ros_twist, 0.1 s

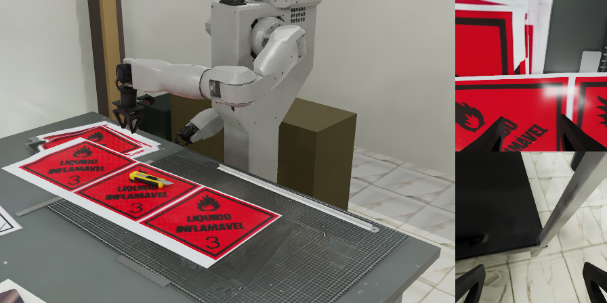R 302 -299 -230, 78 -10 -62, 0 -99 16, 89. L 556 14 120, 3 -10 -99, -21 97 -10, 49. Base. Head 5 52. Camera 1323 1764 851, -52 -76 -40, -83 56 0

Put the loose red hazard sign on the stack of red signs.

finished: true
